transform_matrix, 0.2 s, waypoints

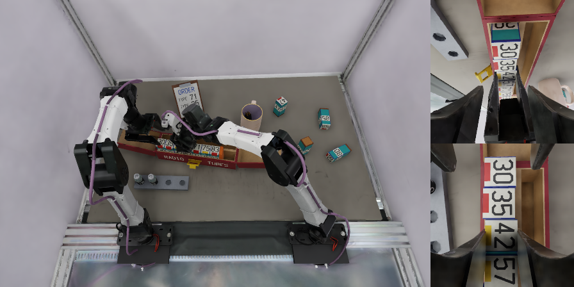R 327 193 94, 11 78 -62, 98 -17 -4, 35. L 333 262 155, 1 -20 -98, 98 -17 5, 57. Camera -157 10 965, 49 4 -87, 0 -100 -5
right matrix: 0.137 0.984 0.109 0.327 0.603 -0.171 0.779 0.193 0.786 -0.041 -0.617 0.094; gripper: 0.035
left matrix: 0.180 0.984 0.010 0.333 0.964 -0.174 -0.203 0.262 -0.198 0.046 -0.979 0.155; gripper: 0.057

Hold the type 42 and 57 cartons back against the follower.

right matrix: 0.136 0.985 0.108 0.325 0.602 -0.168 0.780 0.195 0.786 -0.041 -0.616 0.093; gripper: 0.028
left matrix: 0.180 0.984 0.011 0.333 0.964 -0.174 -0.203 0.262 -0.198 0.047 -0.979 0.154; gripper: 0.058
